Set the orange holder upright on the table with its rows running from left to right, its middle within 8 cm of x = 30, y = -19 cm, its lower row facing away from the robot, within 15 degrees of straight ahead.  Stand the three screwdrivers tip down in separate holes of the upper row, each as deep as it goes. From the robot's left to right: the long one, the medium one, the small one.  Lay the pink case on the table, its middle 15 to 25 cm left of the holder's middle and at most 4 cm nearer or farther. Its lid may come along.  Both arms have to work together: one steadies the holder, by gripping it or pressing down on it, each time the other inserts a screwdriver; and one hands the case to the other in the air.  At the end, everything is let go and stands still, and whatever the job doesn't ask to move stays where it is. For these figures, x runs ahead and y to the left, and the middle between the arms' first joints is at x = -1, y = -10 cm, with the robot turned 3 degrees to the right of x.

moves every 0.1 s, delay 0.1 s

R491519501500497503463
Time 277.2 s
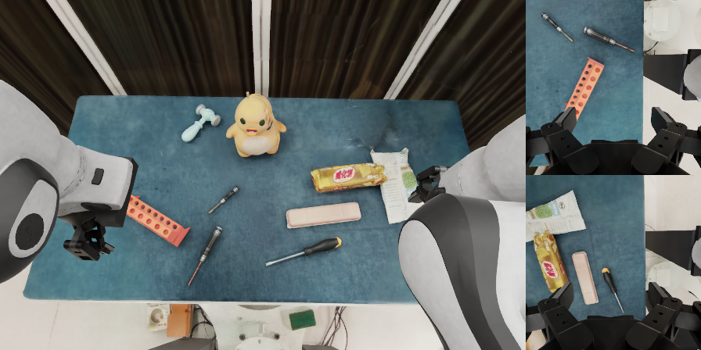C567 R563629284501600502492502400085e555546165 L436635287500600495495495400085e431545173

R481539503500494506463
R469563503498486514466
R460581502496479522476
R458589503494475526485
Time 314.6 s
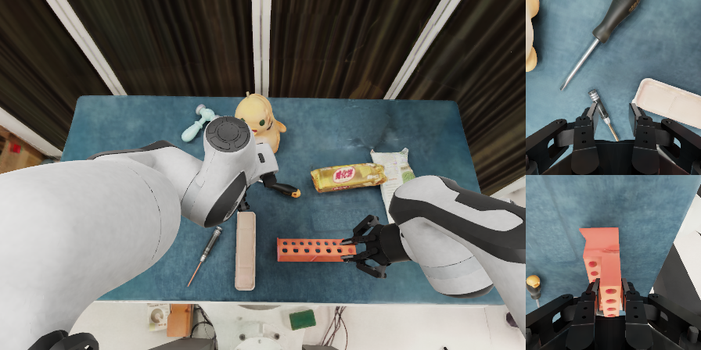C567 R547682283443582501499500400021e563539212 L483689321496600506538507408036e451547241

L488520521497464507500
L491517514497476505500
L493512508497485504500
L497504502498491502500
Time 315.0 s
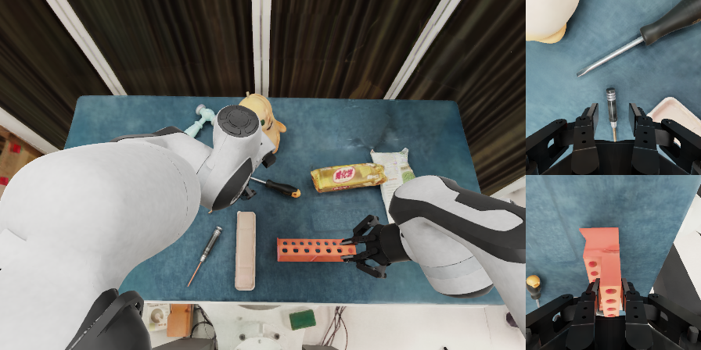C567 R547682283443582501499500400021e563539212 L481694326489599502564509424036e456552246

L499498499498494501500
L499494498498495501500
L498493498498495501500
L499494498498496500500
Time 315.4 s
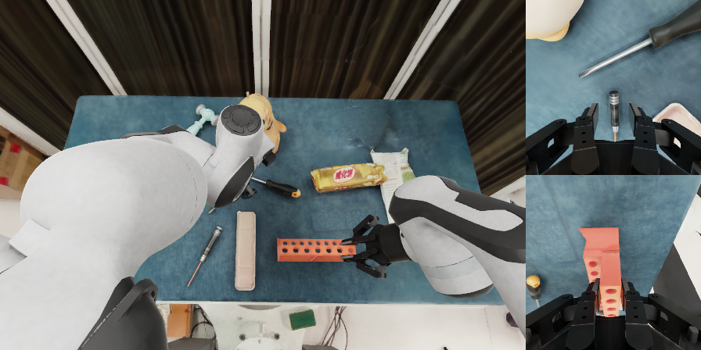C567 R547682283443582501499500400021e563539212 L480695327488599501567509426036e457553248

L499495497
L499497497
L499497497
L499498498
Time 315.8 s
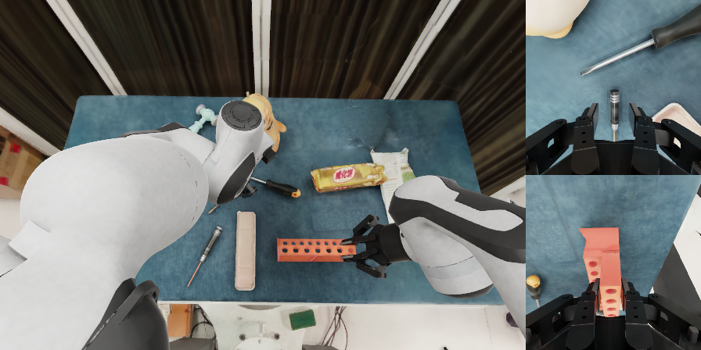C567 R547682283443582501499500400021e563539212 L480695327488599500569508428036e458553247

L500498498
L500498498
L500499498
L499500498
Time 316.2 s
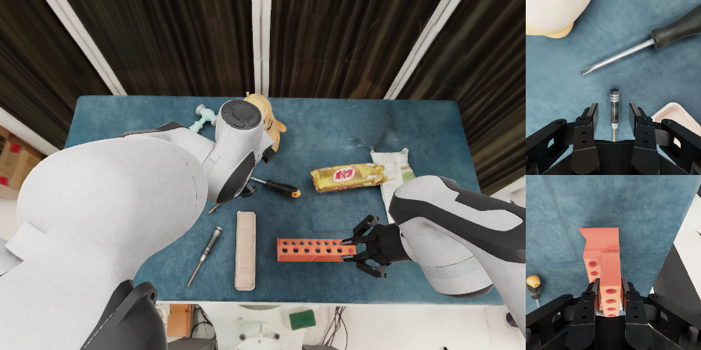C567 R547682283443582501499500400021e563539212 L480694327488599499569508428036e457553247

L499500498
L499501497
L499501498
hold
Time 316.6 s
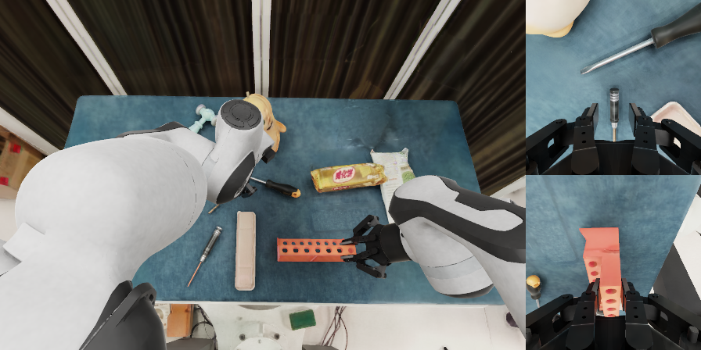C567 R547682283443582501499500400021e563539212 L480694327488599499569508428036e457553247

hold
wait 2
L500510501
L499519501501501500500
L498525501
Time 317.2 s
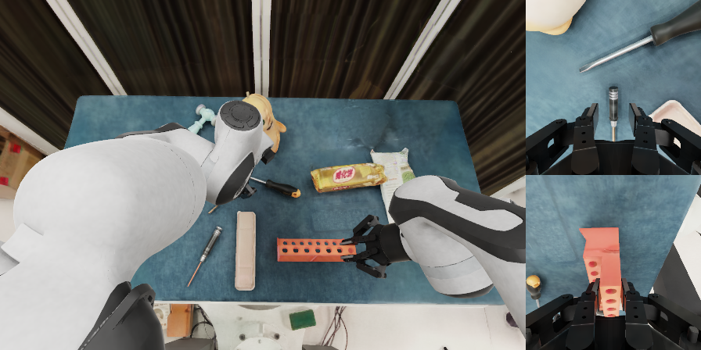C567 R547682283443582501499500400021e563539212 L480694326488599499569508428036e457553247

L499529503
L500525505
L501520506
L503514507
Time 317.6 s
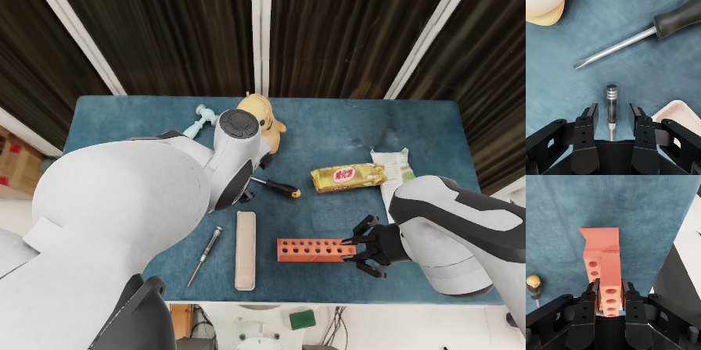C567 R547682283443582501499500400021e563539212 L478699325487599499569508428036e458554248

L503510508
L504508508502501499464
L504508508502501499464
L503508507501501500468
